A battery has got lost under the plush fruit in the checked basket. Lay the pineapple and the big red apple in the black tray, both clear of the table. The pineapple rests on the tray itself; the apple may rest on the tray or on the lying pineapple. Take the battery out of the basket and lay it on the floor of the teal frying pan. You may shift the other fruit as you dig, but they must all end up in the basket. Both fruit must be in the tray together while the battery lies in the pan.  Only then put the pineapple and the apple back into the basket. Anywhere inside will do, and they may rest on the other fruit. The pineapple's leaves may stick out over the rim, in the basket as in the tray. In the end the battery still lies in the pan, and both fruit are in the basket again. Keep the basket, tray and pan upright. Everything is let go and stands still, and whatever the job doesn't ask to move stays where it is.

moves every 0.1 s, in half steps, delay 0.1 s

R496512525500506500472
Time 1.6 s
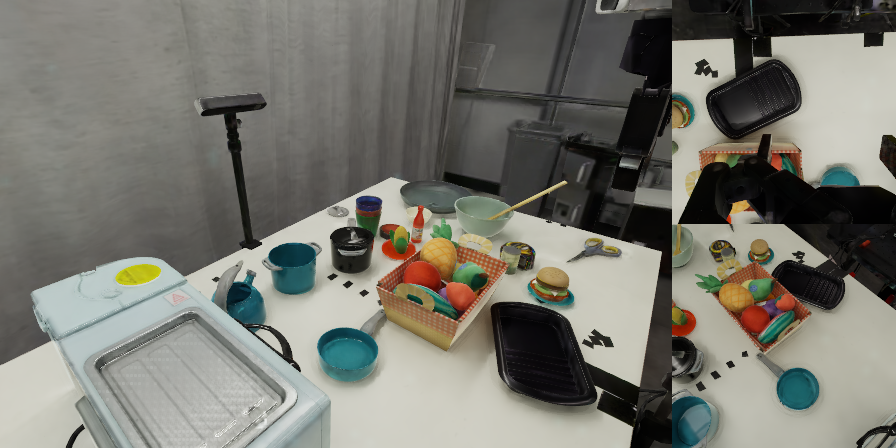C527 R585541352505600497433501426088e671453278

R491524552500512500472
R481544596501522502474
R474560633503530500485
R470570659503534500494
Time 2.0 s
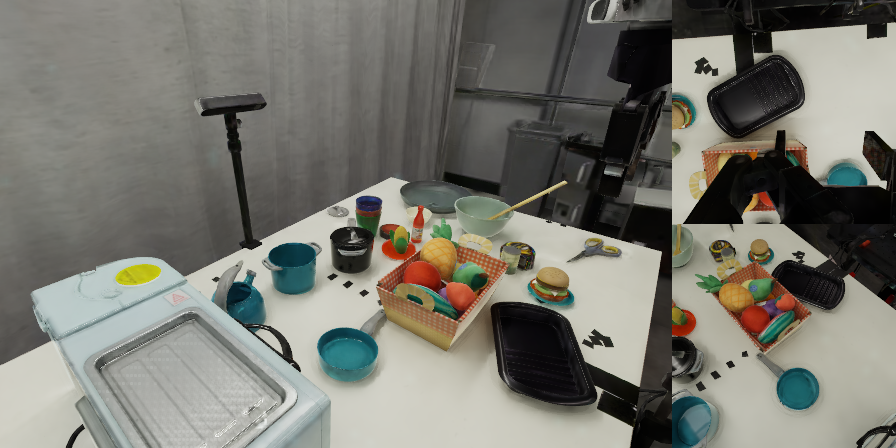C527 R584546360503600497427500431060e666452282

R465576672502536499500
R463578676503538498500
R460578678503538498500
R457576678503538498500
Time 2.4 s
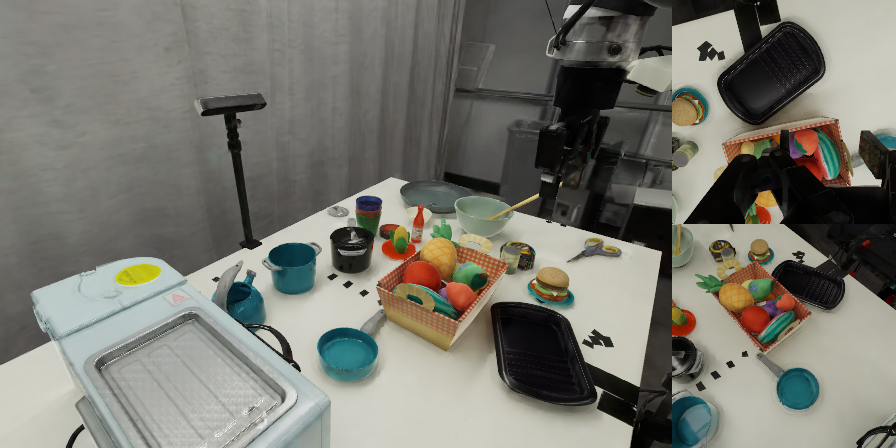C527 R580557382502600498416500445061e651450297

R457576678502538499500
R456574676503538500500
R454576678501540502500
R453576676502540503500
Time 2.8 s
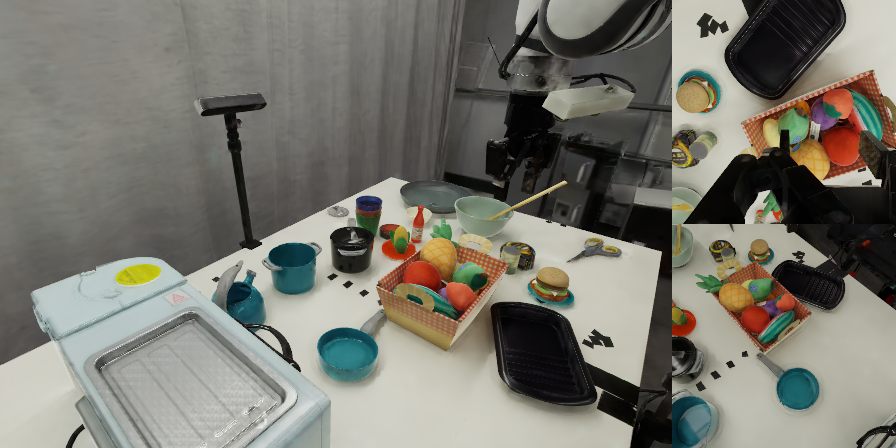C527 R577569406503600499408502461061e636455315

R451576677502540503500
R453576676502538503500
R453576676502536503500
R457574661502532503500
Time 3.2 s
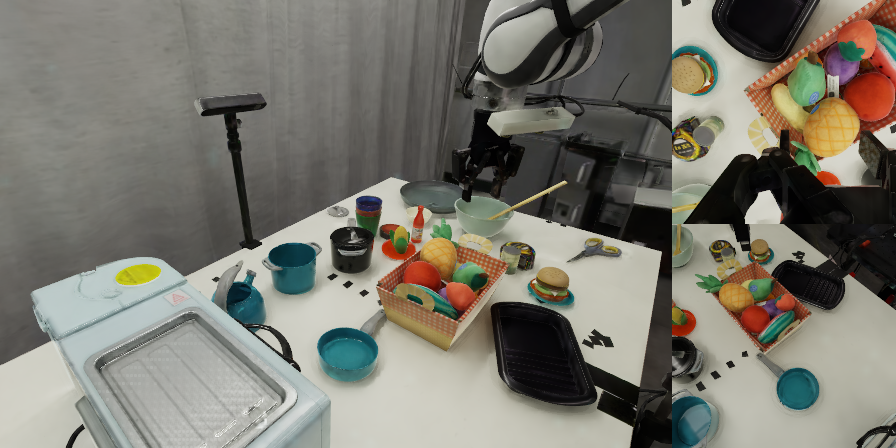C527 R572580429502600499402502478061e624466332

R459570644500530503500
R468562608500524503500
R474552579498520501500
R481528549498514501500
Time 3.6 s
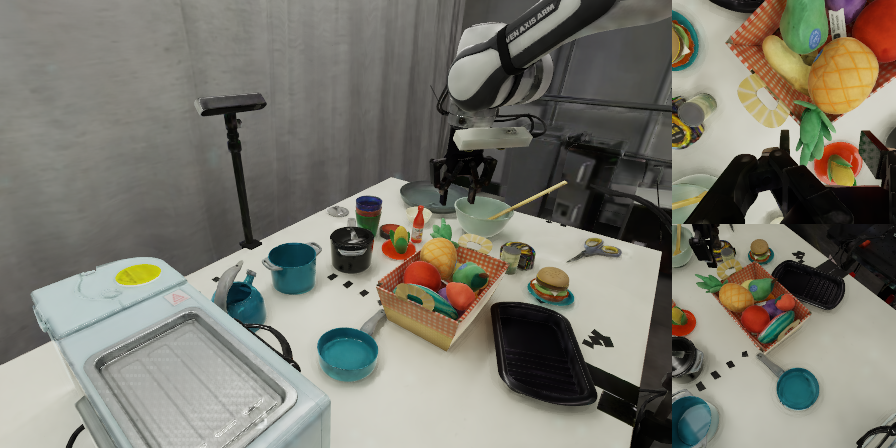C527 R568591446501600501401501489061e618479344

R486508528497510502500
R489494515497508502500
R494486509497506502500
R496486505497506502500
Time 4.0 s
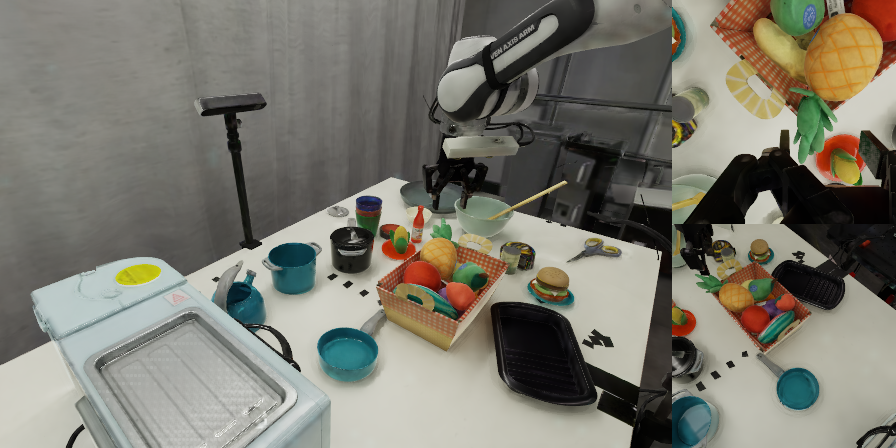C527 R567594449501600501400501492061e616483348

R498490504497504502500
R500494503
hold
hold
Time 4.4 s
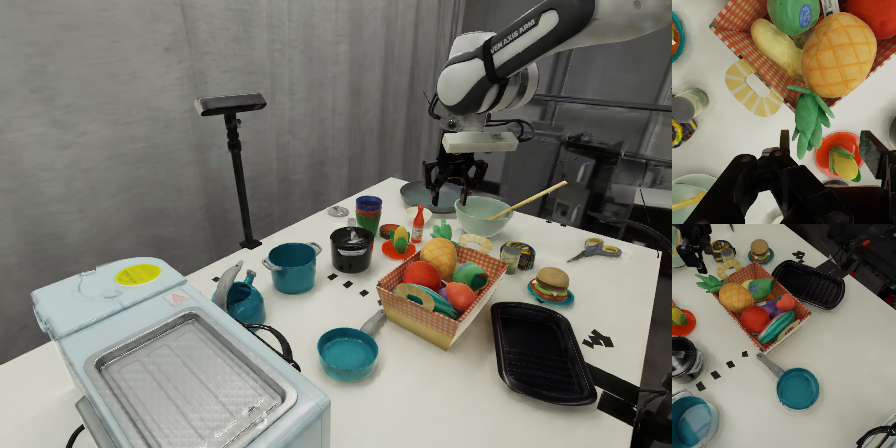C527 R567592449500600500400500493061e616483348

hold
hold
hold
hold
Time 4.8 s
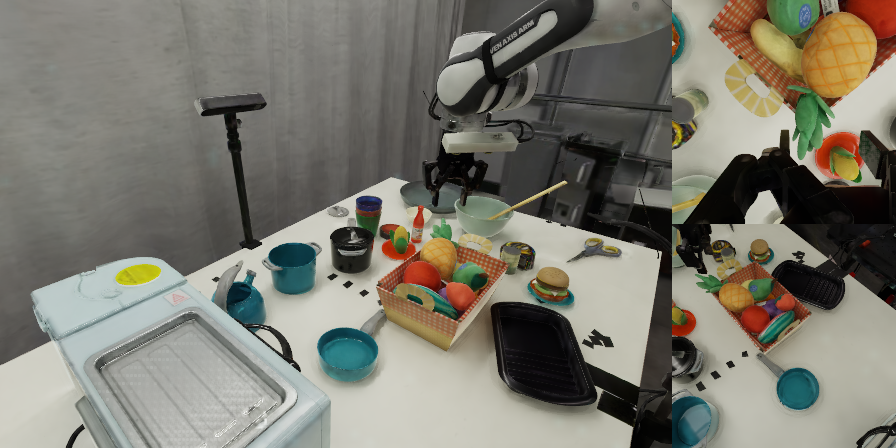C527 R567593449500600500400500493061e616484349

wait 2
R502526506500504500500
R503554510500506500500
R505586516500508500500
R505608524502510499500
R502604526504508499500
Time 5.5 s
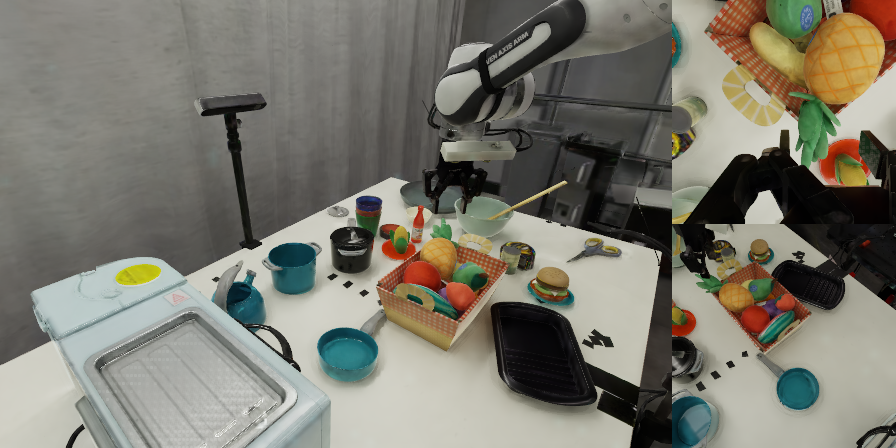C527 R568601449501600497400501497061e614488351

R498592524506504501500
R493568520507502502500
R491548519505502504500
R492524516505502504500
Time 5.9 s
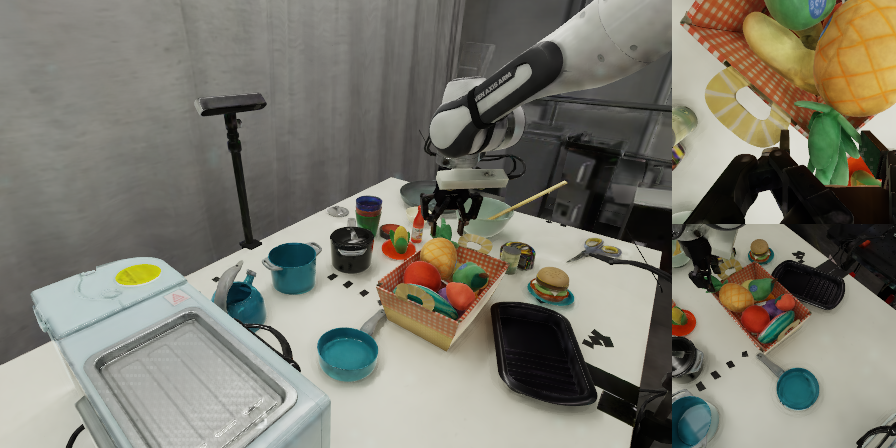C527 R569614450502600497400502498061e613495354

R491510514505502504500
R492502513505500504500
R494500512505500504500
R494502512505500504460
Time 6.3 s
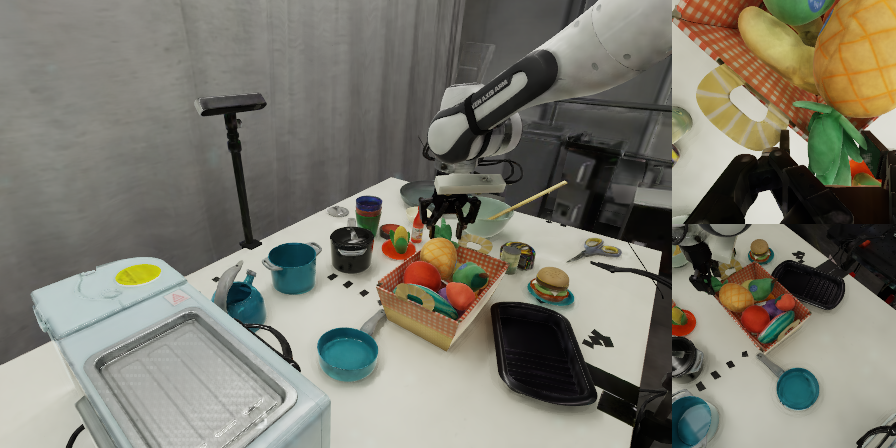C527 R568615451502600498400502498061e612496355

R494502509505500504460
R495504506504500502460
R497504502502500503460
R500502500501500502462
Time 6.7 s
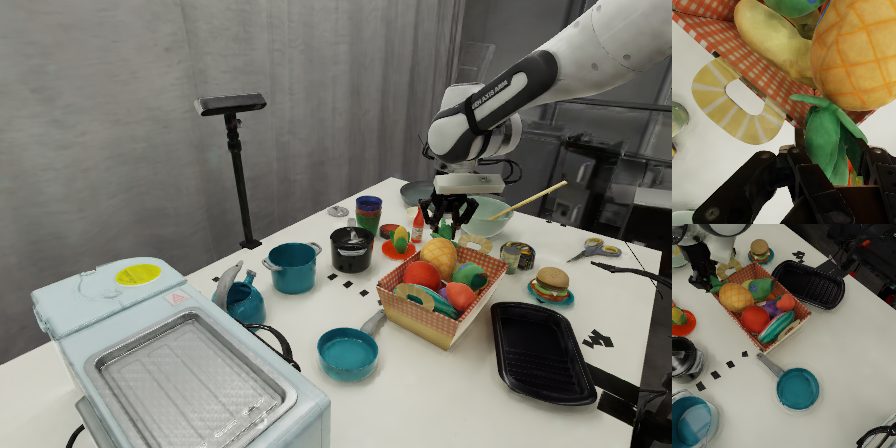C527 R567615452500600500400500498029e612497355

R502502499500500500471
R502500496500500500479
R502500496500500500480
R502500496500500500480
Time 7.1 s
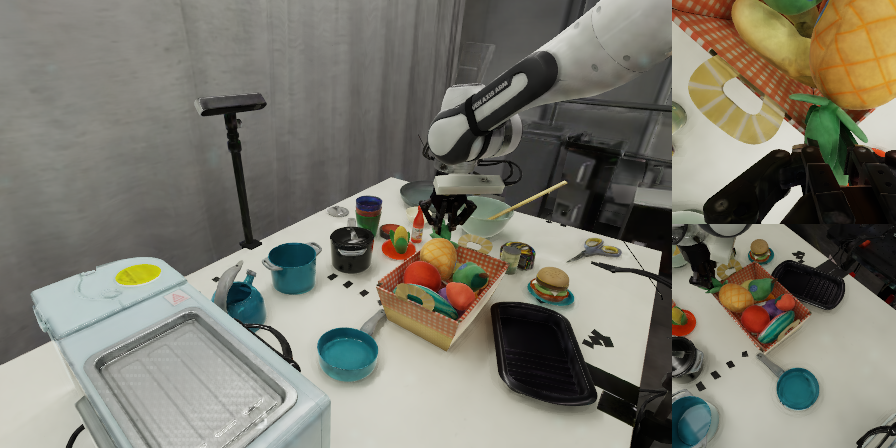C527 R567615452500600500400500498020e612497355

R502500496500500500480
R502500496
R502498496
R502498496
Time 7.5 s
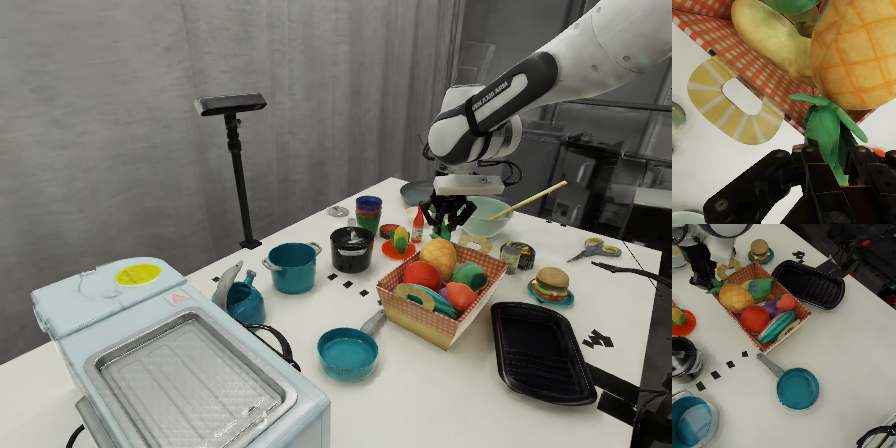C527 R567616452500600500400500499020e612497355

R502498496
R502496496
R500496497
R500496497
R500496497
R500496497
R500496497
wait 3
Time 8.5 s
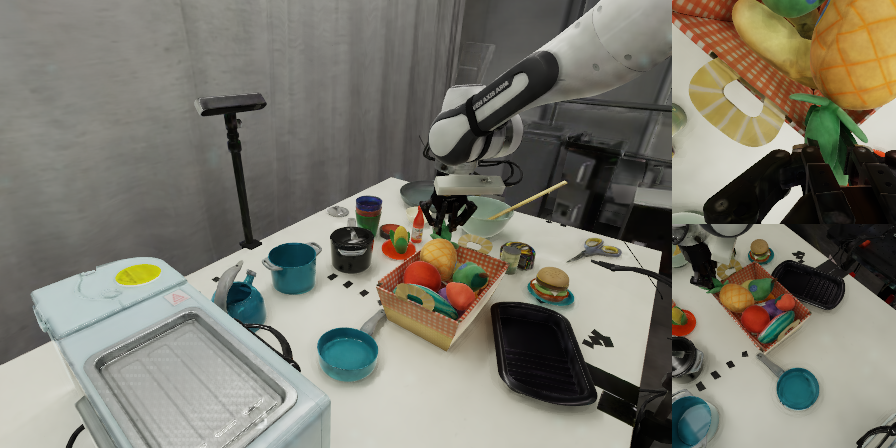C527 R567615452500600500400500499020e613496355

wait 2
R501468502
R501434502
R510382493
R520342480
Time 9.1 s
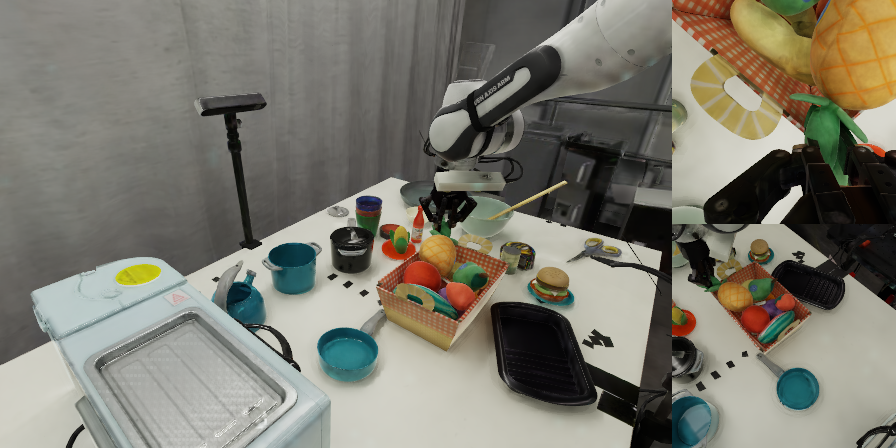C527 R566610453498600501400498499020e614492353

R563350441496520495490
R602374405496540495490
R634426369495554494490
R649468348495560494490
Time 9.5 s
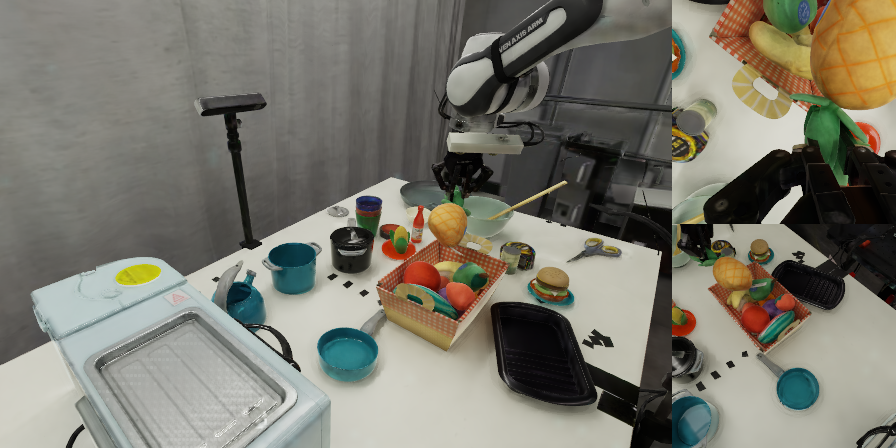C527 R576589446498600500401498514020e620477344

R652490341499562496490
R650500343500562497490
R647504345502562499490
R643506350503562498490
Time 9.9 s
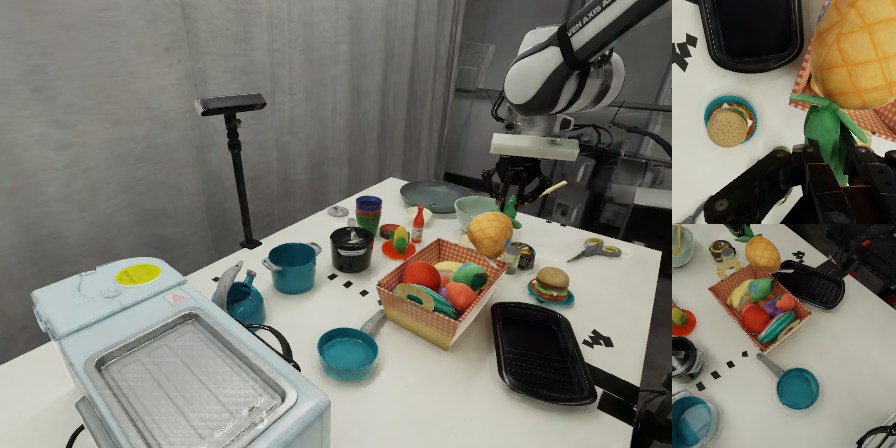C527 R598590424500600498411501545020e630463330

R631534364504560499490
R617562379504556499490
R580606416504538499490
R548638454504522499490
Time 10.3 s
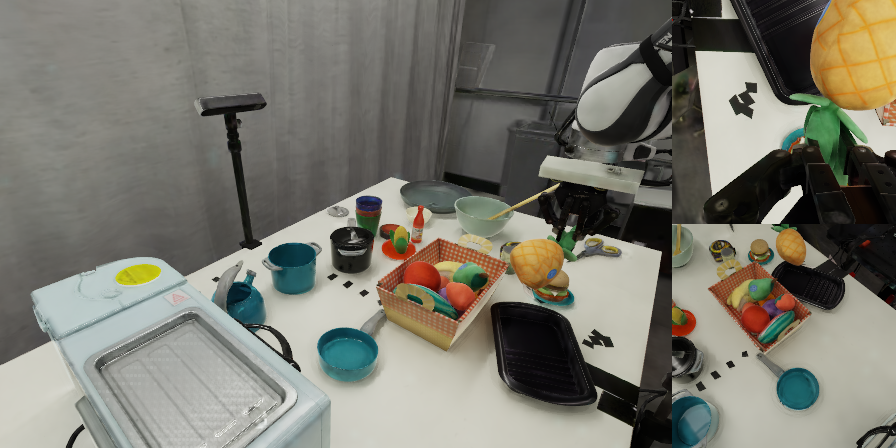C527 R617599404500600498427501568020e637457322

R520642490504512499490
R507642517
R505618531
R503596538
